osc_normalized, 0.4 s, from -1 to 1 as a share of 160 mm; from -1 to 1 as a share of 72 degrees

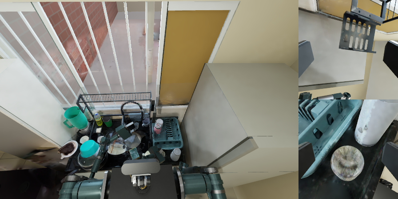R 300 -182 301, 35 -61 -71, -87 -50 1, 80. L 499 83 492, 37 -88 31, 14 38 92, 80. Camera -73 -21 1544, 65 -4 -76, -6 -100 1

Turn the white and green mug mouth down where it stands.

[0.004, -0.003, 0.013, 0.000, 0.000, 0.000, -0.98, 0.000, 0.000, 0.000, 0.000, 0.000, 0.000, -1.00]
